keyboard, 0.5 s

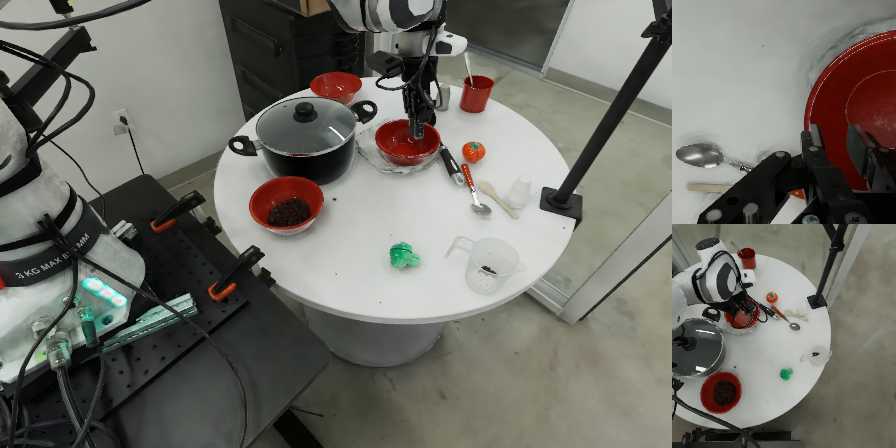R 169 481 696, 4 97 -24, -23 24 94, 25. Camera 594, -3 75 66, 100 4 0

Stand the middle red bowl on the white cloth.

-
